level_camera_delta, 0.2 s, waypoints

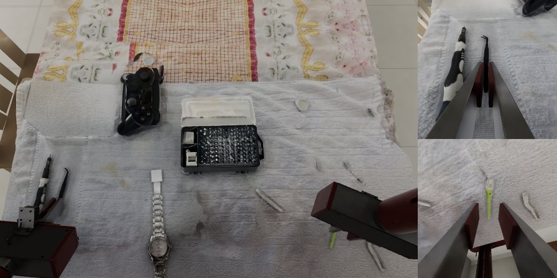R 240 577 58, -1 100 0, 91 1 -41, 26. L -313 606 106, 6 66 75, 100 -1 -8, 6. Camera 624, -1 92 38, 100 1 0

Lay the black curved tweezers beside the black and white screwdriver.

R503520511500501500501 L500500500500501500514
